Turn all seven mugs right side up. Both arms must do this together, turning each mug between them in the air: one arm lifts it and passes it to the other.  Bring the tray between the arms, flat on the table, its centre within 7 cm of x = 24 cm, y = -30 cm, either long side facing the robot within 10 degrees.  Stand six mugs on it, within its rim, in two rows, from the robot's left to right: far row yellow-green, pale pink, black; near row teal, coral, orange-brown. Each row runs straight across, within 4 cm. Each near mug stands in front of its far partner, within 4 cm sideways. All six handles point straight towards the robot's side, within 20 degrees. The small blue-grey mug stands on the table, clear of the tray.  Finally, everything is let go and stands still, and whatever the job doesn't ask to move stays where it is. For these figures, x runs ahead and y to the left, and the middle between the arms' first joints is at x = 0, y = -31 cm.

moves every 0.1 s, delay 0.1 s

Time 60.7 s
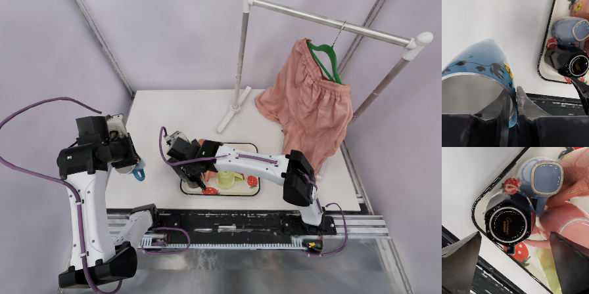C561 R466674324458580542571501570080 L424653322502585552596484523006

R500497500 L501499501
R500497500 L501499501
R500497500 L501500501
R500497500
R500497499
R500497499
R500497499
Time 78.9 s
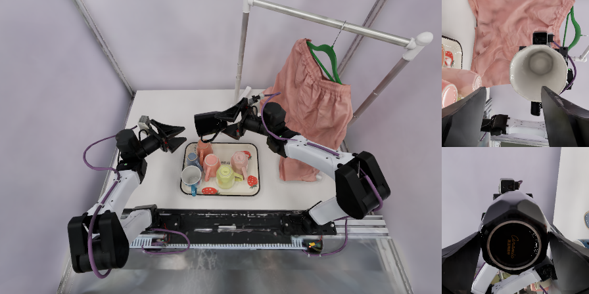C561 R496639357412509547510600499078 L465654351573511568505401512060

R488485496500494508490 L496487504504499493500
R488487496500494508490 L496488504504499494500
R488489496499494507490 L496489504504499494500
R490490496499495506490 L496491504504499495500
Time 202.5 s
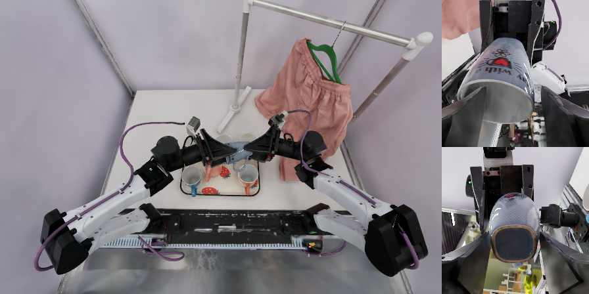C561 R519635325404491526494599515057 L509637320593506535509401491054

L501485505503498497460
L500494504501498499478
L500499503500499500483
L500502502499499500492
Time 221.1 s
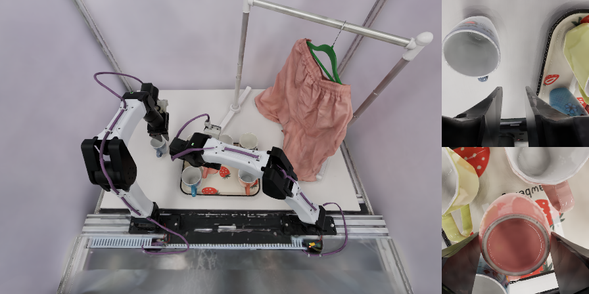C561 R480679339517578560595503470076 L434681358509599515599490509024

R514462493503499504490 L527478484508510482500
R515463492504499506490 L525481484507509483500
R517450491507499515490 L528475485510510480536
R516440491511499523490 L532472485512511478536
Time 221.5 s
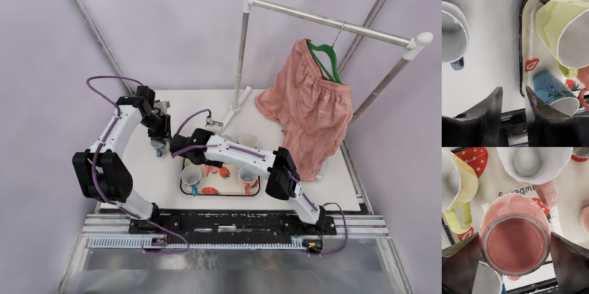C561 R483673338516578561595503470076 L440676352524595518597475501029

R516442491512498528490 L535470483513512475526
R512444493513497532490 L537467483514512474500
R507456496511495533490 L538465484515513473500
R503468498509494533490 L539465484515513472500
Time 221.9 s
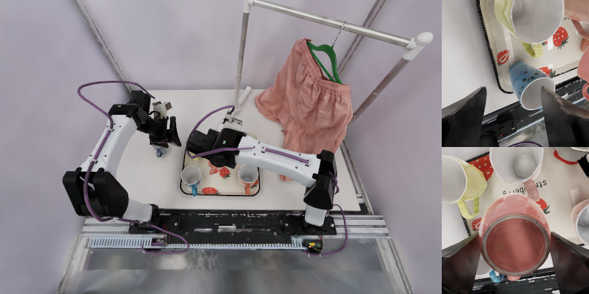C561 R493658333500574567593525472076 L449670345544587522590457491060

R500474499507492534490 L539465483515513472500
R498474501507492535490 L540464483515513471500
R498470502508492536490 L540463482515513471500
R496465501508491537490 L541461482515514471500
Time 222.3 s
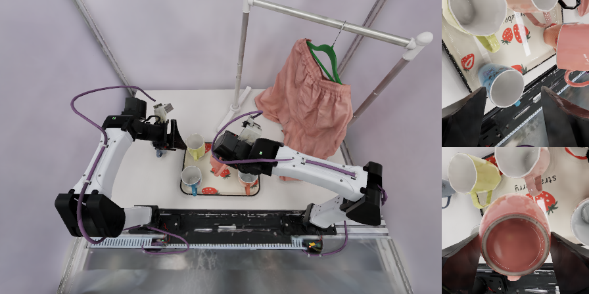C561 R500655330480569569585548477076 L459663338565572526576439478060

R495463500509491538490 L540460482514513471500
R495462499509490538490 L542459481514514470500
R495461498509490539490 L541459479514514470500
R495459498509489539490 L540458479514514470500
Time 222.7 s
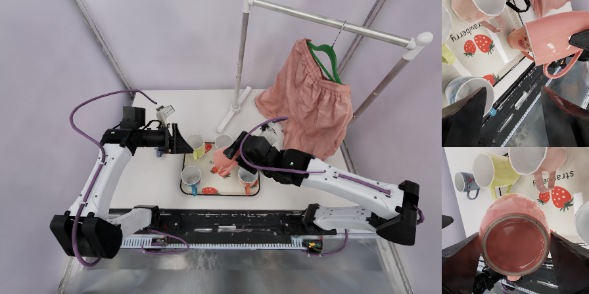C561 R507652328460559570570569482076 L469656332582552526558427464060

R496457497510489540490 L538456480514513471500
R496454496511489540490 L536456481514513472500
R497452494512488540490 L533457483513512474500
R496449493512488540490 L529459485513511477500
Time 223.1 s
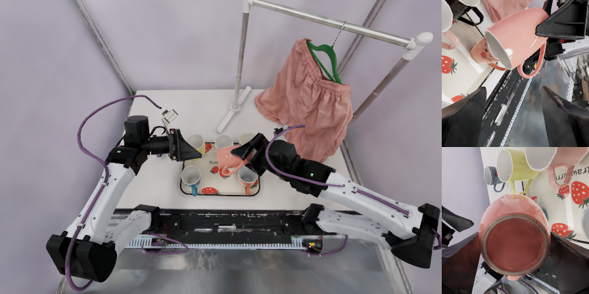C561 R513650326443545569550585486076 L480649325594528522535420452060

R494451495511489534490 L521464490511509482500
R493451494511490531490 L517467491510508484500
R493452493511490528490 L514470492509507486500
R496456493511491527490 L513475490509506488500
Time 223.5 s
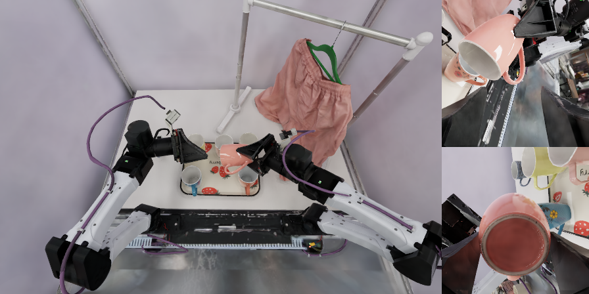C561 R516646326433530568531594490076 L487643323598511517519419445060

R498458493511492525490 L512477490509505489500
R498459494511492522490 L509479492508504491500
R497459493511492521490 L508481494508503492500
R498460493511493520490 L507483496507502493500
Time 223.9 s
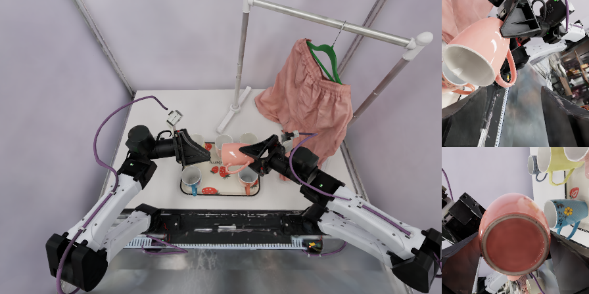C561 R518644325428520567519598491076 L490639320599502512509420441060

R499461493511493519490 L508485496506502493500
R500462492511493519490 L507486496506502493500
R500463494511494516490 L506488499505501494500
R498466493511495514490 L504490501504500496500
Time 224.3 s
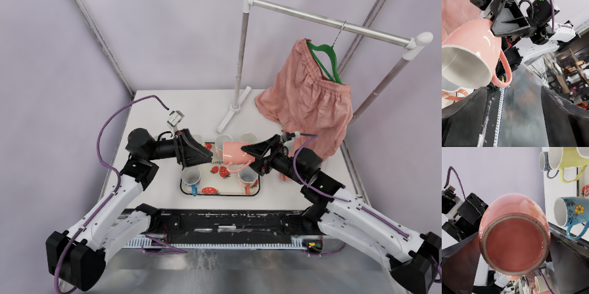C561 R519643325426514565511599491076 L492636317600497508503421438060

R497467493511495512490 L503492503504499497500
R497469494511495511490 L502493503503499497500
R498470494511495511490 L502494503503499498500
R497471494510495510490 L502495503503499498500
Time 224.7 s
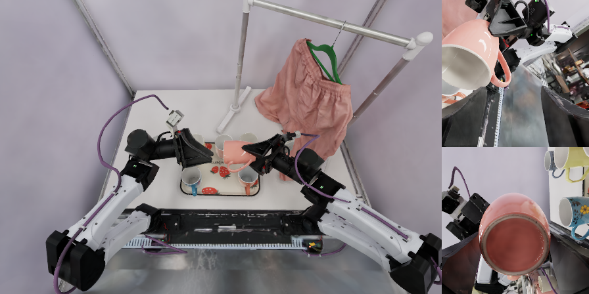C561 R519641325425511565508599492076 L492635317600495508501423437060

R498472495510496510490 L501496502502499498500
R499474497509498509490 L501497502
R500477499508499507490 L501498502
R500482500506500505490 L501500501
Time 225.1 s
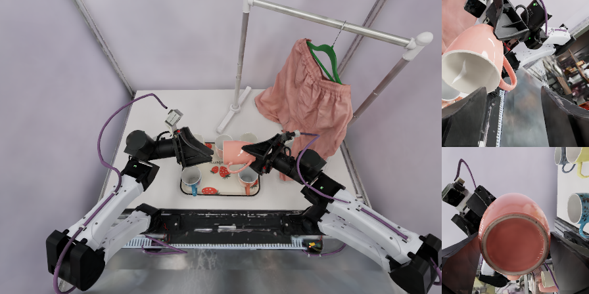C561 R519638323422505562504600496076 L492634317599493508500424435060

R500487501505500504490
R500491501503501503490
R500495501
hold
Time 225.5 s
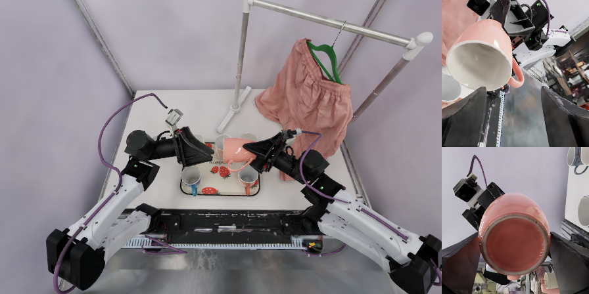C561 R519635323422499562499600501076 L493633318599493509500424435060

R500502501
R500503501
R500503501
R500503501
R500503501
R500503501
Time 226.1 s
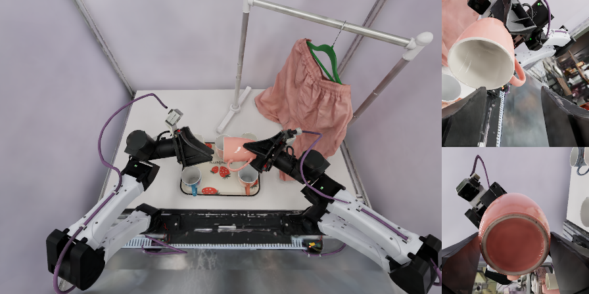C561 R519634323422498562498600502076 L493633318599493509500424435060

R501503501
R500503501
R500503500
R500503500
R500503500
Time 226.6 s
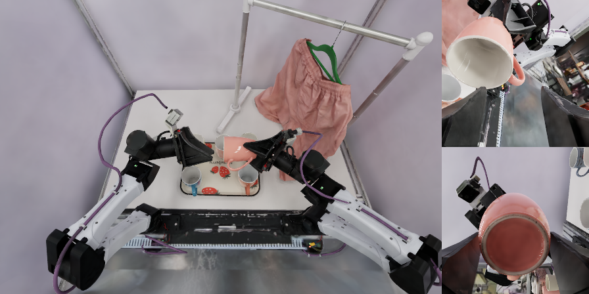C561 R519634324422498563499600502076 L493633318599493509500424435060

R500502500
hold
hold
hold
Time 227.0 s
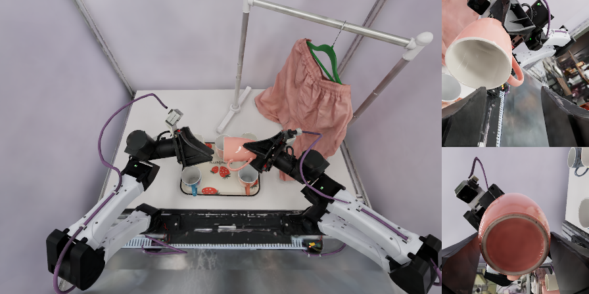C561 R519635324422499563499600501076 L493634318599493509500424435060

hold
L509498504498500501500
L518496507496501501500
L517495508497501501500
L518490509
L516487507503497499500
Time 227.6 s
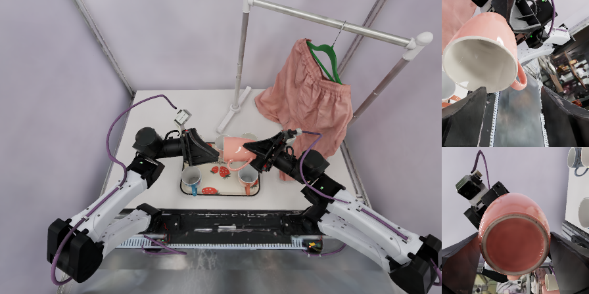C561 R519635324422499563499600501076 L497637318600496506501419442060

L517483503506497498500
L515483504507497498500
L512485507507497498500
L508486507507497498500
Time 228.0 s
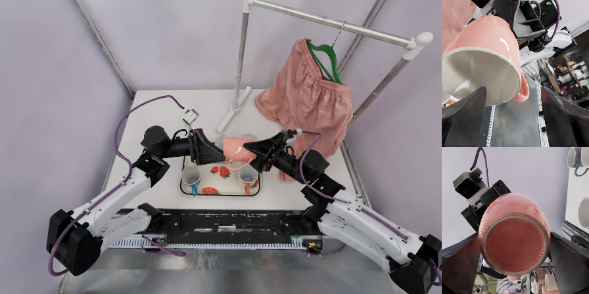C561 R519635324422499563499600501076 L502637318600497506501418443060

L508485506507498498500
L508484505507498497500
L509484504507498497500
L509484504507498497500
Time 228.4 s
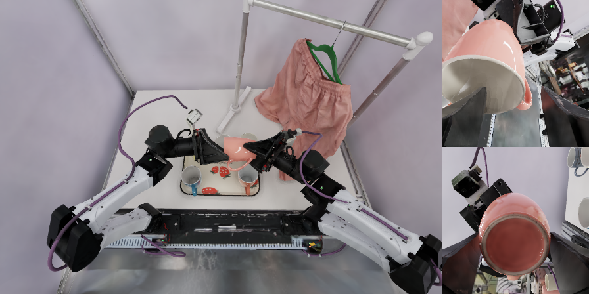C561 R519635324422499563499600501076 L505638319600498507502417444060

L506483505508498497500
L504481505508498497500
L502481505508499497500
L501481504508499497500
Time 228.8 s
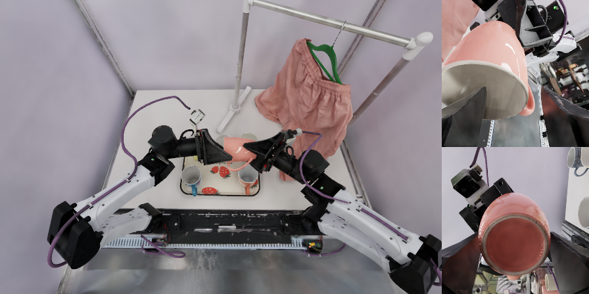C561 R519635324422499563499600501076 L507638319600499508503417444060

L501483503508500497460
L500484503507500497460
L500486502507500497460
L500490501505500498478
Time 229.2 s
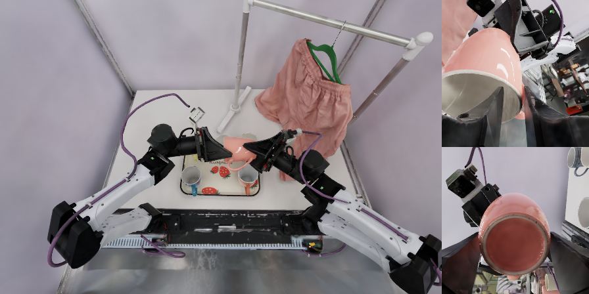C561 R519635324422499563499600501076 L507635320600497508502419442019

L500494501503500498483
L499497501502499499493
L499498501502499499493
L499499501502499499493
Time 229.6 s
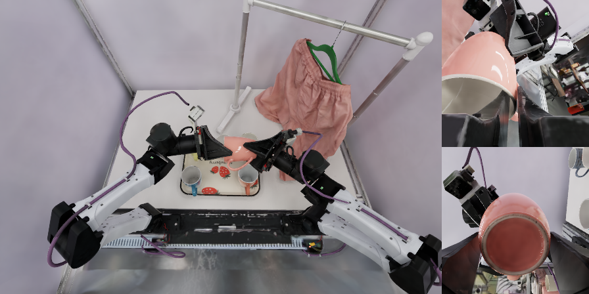C561 R519634324422498563499600502076 L507634319600496507501420440008

hold
hold
hold
hold
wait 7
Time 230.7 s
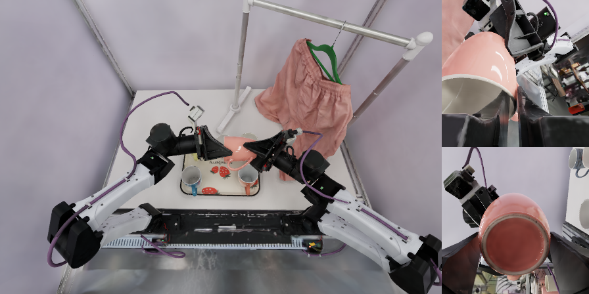C561 R519634324422498563499600502076 L507634319600495507501420440008

hold
R500502500499500499514
R500502500499500499508
R500502500499500499508
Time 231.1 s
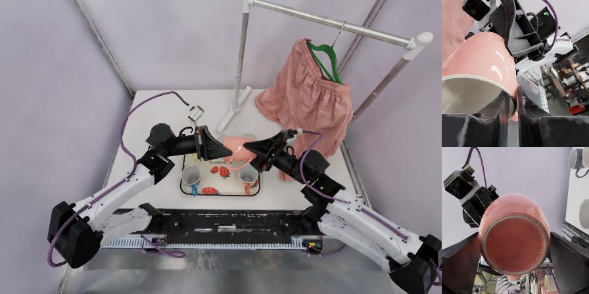C561 R519634324422498563499600502079 L507634320600495508501421439007

L500498499499501500495
L500497497497502500494
L500497496497502500495
L500497496497502500494
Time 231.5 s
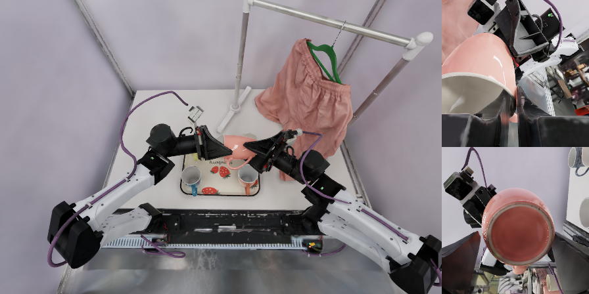C561 R519635324422499563499600500082 L507635321599495510502422437007

R509499500 L500497496497502500494
R519498500 L500497497498502500494
R532499499 L500498498
R541500497 L500498498
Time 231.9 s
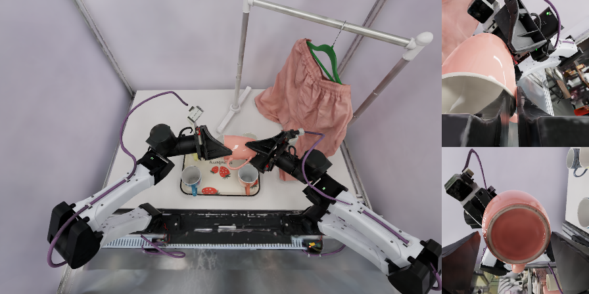C561 R523634324423499564499600500082 L507634320599495509502422438007

R536505495500497499500 L500498499
R522510493501494495500
R507515490500491491500 L501498500
R503520491501490483500 L501499500501500503494
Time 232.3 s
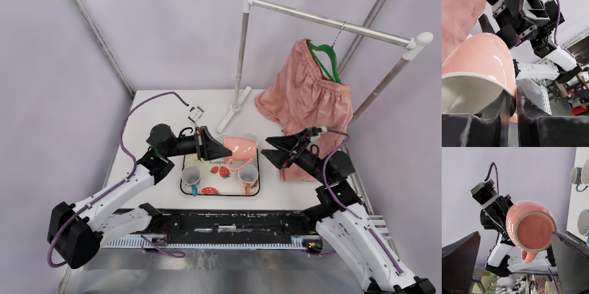C561 R535630325426494567498600507083 L507635320600496508502421439007

R507516492506492478500 L500500500501499506494
R512509495510494475500 L499505500502499512494
R513508494512493473500 L498512499503498518494
R512512494511492472500 L497518498504498524495
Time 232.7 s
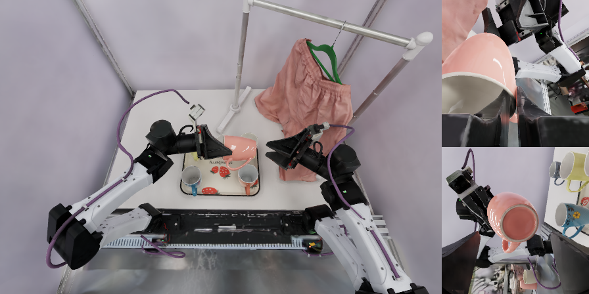C561 R537632323423504564515598513083 L507633320600501508506420440007

R513515495510493472500 L497524496504498528495
R514517495510493472500 L496530497503498530494
R515516494511493472500 L495535497503498532494
R516515494511493472500 L494540499502498534495
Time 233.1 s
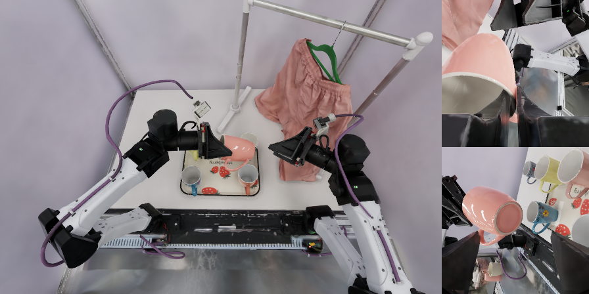C561 R541633323423516562538589525083 L506633318597521510522426436007

R516514494511493472500 L492541499502498535495
R516514494511494472500 L491538498502498534495
R517514495511494472500 L489536498503498534494
R519514497511496471500 L488534497503499534495
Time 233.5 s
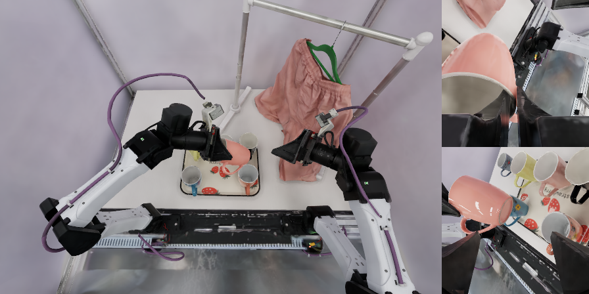C561 R544634321425527560557573538083 L505639318587547512543436436007

R520513499511496471500 L488533498504499534495
R521513500511497471500 L487532498504499533494
R521513500511497471500 L486531498504499533495
R521513499511497471500 L485530498503499534494
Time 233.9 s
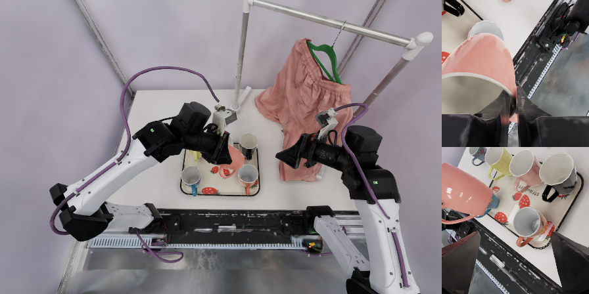C561 R549635320431538562571551548083 L503644317571569514559452435007

R520511499511497472500 L484527499503499532494
R517509500508498478500 L485524499503499526494
R516507501507499481500 L483522499503499524494
R515506501507499483500 L483520498502500523494
